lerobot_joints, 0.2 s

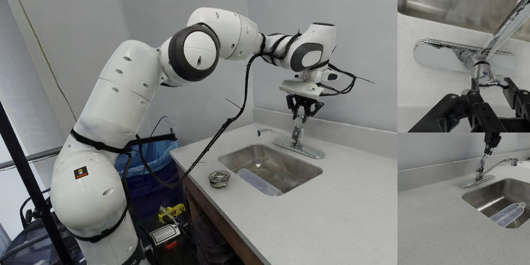R joints 7 39 -10 -68 25 111 -19, 763 72 156, 8 30 -95, -18 94 28, 36. Camera 69 -427 430, 40 86 -32, 87 -47 -17
{"j1.pos": 6.8, "j2.pos": 39.1, "j3.pos": -9.8, "j4.pos": -68.2, "j5.pos": 25.1, "j6.pos": 110.9, "j7.pos": -18.9, "grip.pos": 41}

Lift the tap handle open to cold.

{"j1.pos": 2.6, "j2.pos": 48.1, "j3.pos": -7.7, "j4.pos": -53.7, "j5.pos": 27.6, "j6.pos": 105.8, "j7.pos": -20.2, "grip.pos": 0}
